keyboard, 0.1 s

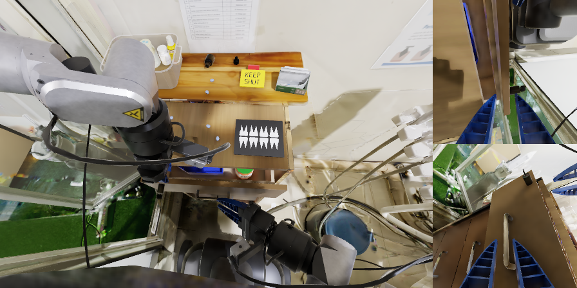R -35 563 57, -82 30 49, 1 -84 54, 24. L -174 452 121, -12 97 -21, -6 -22 -97, 28. Camera 444, -8 91 40, 100 9 0

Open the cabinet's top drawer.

R> d4 r2 L> x1
